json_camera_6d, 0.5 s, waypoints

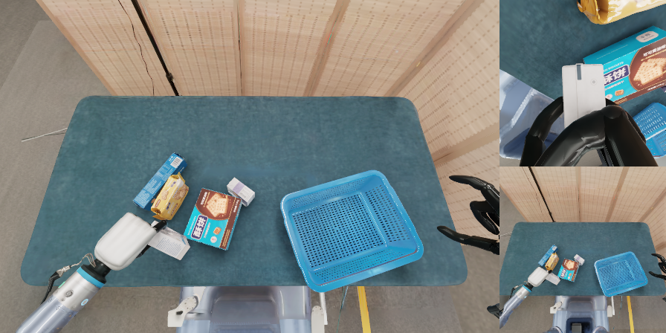R 376 74 402, -65 -20 73, -13 -92 -37, 100, tips -26 71 136, -32 156 134, -34 78 85, -46 79 69, -62 78 62. L -243 181 557, 34 37 86, 61 -79 10, 39, tips 21 94 116, 39 128 134, 37 79 83, 48 81 66, 63 82 57. Camera 733, 1 -38 -92
{"right": {"position": [0.376, 0.074, 0.402], "rotation": [-0.746, 0.334, -0.576, -0.131, -0.922, -0.365], "gripper": 0.100, "thumb": [-0.026, 0.071, 0.136], "index": [-0.032, 0.156, 0.134], "middle": [-0.034, 0.078, 0.085], "ring": [-0.046, 0.079, 0.069], "little": [-0.062, 0.078, 0.062]}, "left": {"position": [-0.243, 0.181, 0.557], "rotation": [-0.720, -0.489, 0.493, 0.605, -0.790, 0.101], "gripper": 0.039, "thumb": [0.021, 0.094, 0.116], "index": [0.039, 0.128, 0.134], "middle": [0.037, 0.079, 0.083], "ring": [0.048, 0.081, 0.066], "little": [0.063, 0.082, 0.057]}}

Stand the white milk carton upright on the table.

{"right": {"position": [0.376, 0.075, 0.402], "rotation": [-0.746, 0.335, -0.576, -0.131, -0.922, -0.366], "gripper": 0.100, "thumb": [-0.026, 0.071, 0.136], "index": [-0.032, 0.156, 0.134], "middle": [-0.034, 0.078, 0.085], "ring": [-0.046, 0.079, 0.069], "little": [-0.062, 0.078, 0.062]}, "left": {"position": [-0.313, 0.190, 0.571], "rotation": [-0.594, -0.803, 0.048, 0.801, -0.585, 0.127], "gripper": 0.000, "thumb": [0.021, 0.094, 0.116], "index": [0.039, 0.128, 0.133], "middle": [0.037, 0.079, 0.083], "ring": [0.048, 0.081, 0.066], "little": [0.063, 0.082, 0.057]}}
